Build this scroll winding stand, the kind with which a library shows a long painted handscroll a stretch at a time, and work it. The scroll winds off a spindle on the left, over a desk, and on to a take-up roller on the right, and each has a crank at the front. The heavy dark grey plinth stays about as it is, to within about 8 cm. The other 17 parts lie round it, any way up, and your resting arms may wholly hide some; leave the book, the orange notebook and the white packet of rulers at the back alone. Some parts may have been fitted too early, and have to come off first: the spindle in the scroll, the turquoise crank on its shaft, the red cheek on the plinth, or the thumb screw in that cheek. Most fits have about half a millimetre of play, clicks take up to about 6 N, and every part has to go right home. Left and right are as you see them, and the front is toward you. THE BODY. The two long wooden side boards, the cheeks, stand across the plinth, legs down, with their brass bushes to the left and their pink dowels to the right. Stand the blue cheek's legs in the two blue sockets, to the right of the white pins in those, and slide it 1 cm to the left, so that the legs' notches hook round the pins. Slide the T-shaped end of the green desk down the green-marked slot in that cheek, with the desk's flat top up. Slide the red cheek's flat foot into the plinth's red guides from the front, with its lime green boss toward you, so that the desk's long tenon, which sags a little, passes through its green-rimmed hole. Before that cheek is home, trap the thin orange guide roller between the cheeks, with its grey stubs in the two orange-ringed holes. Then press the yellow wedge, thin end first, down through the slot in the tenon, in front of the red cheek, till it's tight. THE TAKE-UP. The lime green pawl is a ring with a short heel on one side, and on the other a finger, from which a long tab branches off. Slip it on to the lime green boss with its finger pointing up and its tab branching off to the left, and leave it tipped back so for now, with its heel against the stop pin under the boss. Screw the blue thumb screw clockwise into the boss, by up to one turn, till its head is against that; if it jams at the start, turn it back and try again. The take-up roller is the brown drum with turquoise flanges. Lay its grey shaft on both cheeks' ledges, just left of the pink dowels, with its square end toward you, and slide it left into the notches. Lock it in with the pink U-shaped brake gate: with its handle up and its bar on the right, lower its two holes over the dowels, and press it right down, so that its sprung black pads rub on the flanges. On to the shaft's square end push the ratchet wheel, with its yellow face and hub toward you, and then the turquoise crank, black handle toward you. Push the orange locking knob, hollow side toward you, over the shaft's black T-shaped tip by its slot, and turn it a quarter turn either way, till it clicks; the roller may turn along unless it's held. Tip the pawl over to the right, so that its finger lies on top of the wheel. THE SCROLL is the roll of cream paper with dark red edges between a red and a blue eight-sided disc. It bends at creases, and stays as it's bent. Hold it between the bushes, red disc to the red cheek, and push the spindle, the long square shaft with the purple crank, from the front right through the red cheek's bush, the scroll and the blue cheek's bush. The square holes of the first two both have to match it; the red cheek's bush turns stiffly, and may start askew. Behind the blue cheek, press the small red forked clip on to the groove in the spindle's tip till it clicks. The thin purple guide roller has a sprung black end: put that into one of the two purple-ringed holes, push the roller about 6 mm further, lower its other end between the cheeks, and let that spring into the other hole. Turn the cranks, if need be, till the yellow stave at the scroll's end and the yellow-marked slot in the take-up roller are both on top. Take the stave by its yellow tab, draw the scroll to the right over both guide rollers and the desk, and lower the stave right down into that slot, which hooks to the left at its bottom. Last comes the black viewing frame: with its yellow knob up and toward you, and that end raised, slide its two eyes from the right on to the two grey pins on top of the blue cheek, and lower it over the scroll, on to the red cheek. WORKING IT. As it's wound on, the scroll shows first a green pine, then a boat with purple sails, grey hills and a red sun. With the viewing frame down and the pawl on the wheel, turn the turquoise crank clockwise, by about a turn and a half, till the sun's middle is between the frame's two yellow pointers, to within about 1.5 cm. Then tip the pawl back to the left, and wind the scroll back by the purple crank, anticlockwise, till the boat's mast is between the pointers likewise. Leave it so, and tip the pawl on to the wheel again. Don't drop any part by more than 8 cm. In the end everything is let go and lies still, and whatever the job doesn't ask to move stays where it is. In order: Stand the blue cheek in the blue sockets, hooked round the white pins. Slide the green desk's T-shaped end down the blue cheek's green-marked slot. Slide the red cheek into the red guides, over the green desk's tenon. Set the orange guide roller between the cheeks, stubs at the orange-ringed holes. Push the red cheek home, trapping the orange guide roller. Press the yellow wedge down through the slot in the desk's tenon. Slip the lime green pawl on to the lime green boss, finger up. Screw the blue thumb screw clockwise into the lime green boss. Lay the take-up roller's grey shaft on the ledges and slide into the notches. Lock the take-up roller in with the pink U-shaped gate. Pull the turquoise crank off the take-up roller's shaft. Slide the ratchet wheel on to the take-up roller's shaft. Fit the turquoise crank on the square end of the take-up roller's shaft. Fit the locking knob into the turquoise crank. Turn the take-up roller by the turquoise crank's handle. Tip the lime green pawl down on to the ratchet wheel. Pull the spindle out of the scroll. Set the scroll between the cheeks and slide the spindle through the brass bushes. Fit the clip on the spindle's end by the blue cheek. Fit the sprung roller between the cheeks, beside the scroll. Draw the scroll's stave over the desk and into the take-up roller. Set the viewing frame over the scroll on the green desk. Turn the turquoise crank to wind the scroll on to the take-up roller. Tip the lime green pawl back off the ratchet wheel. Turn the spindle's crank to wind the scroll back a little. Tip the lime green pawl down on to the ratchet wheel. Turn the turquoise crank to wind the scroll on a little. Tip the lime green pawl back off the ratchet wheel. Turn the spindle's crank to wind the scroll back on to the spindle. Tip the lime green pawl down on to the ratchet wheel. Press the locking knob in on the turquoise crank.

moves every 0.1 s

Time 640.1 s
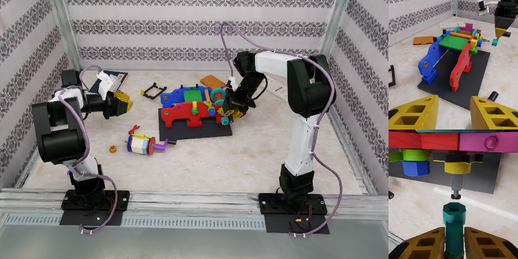C544 R527679454459591497590541513016 L444659452583529548550501413026

R501501494497499500490
R501500497
hold
hold
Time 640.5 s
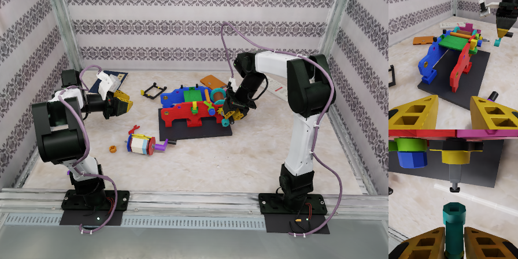C544 R528680453459591494590541512016 L444659452583529548550501413026

hold
hold
R500500504
R500500507500499499490
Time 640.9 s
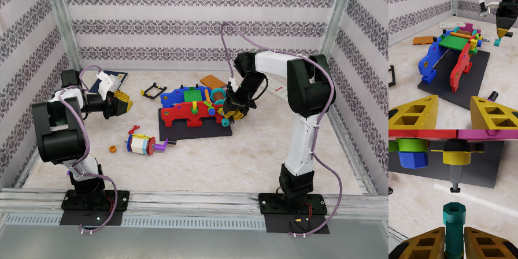C544 R527679454459591494590541513016 L444659452583529548550501413026

R500500509
R500500508498499498490
R501501506497499498490
R501501505497499498490
